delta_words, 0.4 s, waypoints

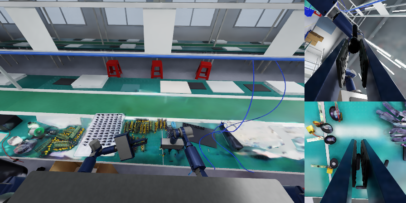R 140 822 363, 0 99 14, 100 0 -4, 5. L -43 605 319, 96 -26 12, -28 -73 62, 14. Base. Camera 848, 0 66 75, 100 -1 0

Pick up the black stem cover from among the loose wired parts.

R up 5 away 1 tipaway 6 close 3 L right 0 close 5 B500500500
